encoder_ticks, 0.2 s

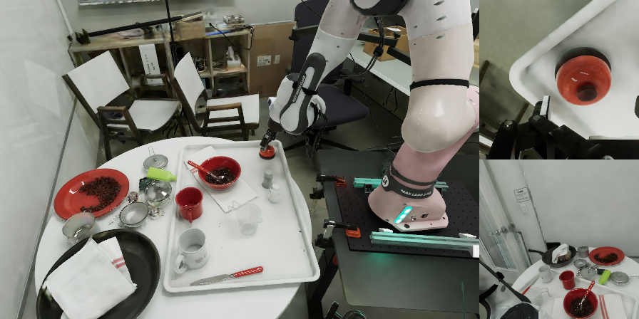R joints -49 31 6 -142 -5 187 -9, 395 -332 62, 23 -14 -96, 49 87 -1, 83. Camera 444 570 778, 6 -74 -67, -100 -8 0
1486,2399,2122,429,1989,4179,1942,83

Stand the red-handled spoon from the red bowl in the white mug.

1544,2303,2121,432,2001,4051,1981,78
